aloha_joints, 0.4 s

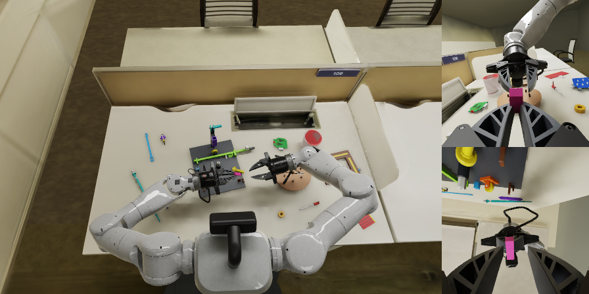R joints 7 -34 -46 -82 -100 42 -67, 369 -125 167, -17 95 -26, -97 -20 -12, 29. L joints 54 -36 -22 -106 -44 -16 -27, 362 -46 168, 18 -98 -6, -97 -17 -16, 13. Camera -106 45 1272, 48 -3 -87, -4 -100 1
[0.942, -0.624, -0.391, -1.857, -0.770, -0.277, -0.469, 0.14, 0.115, -0.585, -0.806, -1.423, -1.746, 0.727, -1.163, 0.32]

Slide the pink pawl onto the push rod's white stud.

[1.013, -0.656, -0.433, -1.866, -0.783, -0.265, -0.452, 0.00, 0.103, -0.577, -0.786, -1.423, -1.751, 0.722, -1.165, 0.33]
